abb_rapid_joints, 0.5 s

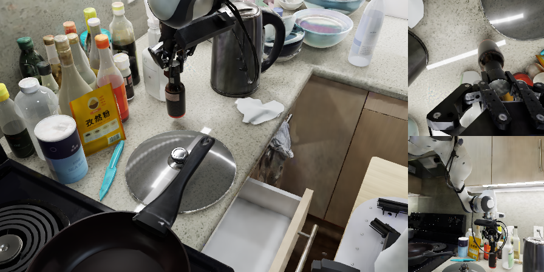R joints -6 17 -9 -115 3 143 2, 624 -165 165, 16 -6 -99, 31 95 -1, 33. Camera 166 477 669, 37 -64 -68, -86 -50 0
MoveAbsJ [-6.2,17.5,-8.7,-114.9,3.4,142.6,2.5], vmax, fine, tool0;
g_MoveTo 32.7;

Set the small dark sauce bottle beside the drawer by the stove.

MoveAbsJ [-7.8,7.0,-10.3,-129.4,4.4,146.6,-5.0], vmax, fine, tool0;
g_MoveTo 0.0;
